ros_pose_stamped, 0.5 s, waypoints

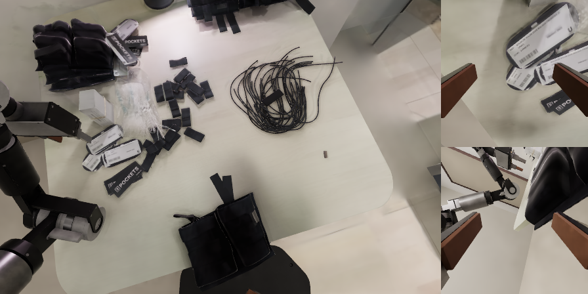R 123 3 57, 43 90 4, 35 -12 -93, 68. L 483 464 81, -1 -2 -100, 0 -100 2, 74. Camera 313 42 640, 27 7 -96, 4 -100 -6
right_pose: {position: {x: 0.1230, y: 0.0028, z: 0.0574}, orientation: {x: -0.691, y: 0.023, z: -0.286, w: 0.663}}
right_gripper: {position: 0.0675}
left_pose: {position: {x: 0.4827, y: 0.4639, z: 0.0812}, orientation: {x: 1.000, y: 0.000, z: -0.007, w: 0.010}}
left_gripper: {position: 0.0740}

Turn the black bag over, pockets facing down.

right_pose: {position: {x: 0.1366, y: 0.0101, z: 0.0169}, orientation: {x: -0.659, y: 0.261, z: -0.256, w: 0.657}}
right_gripper: {position: 0.0637}
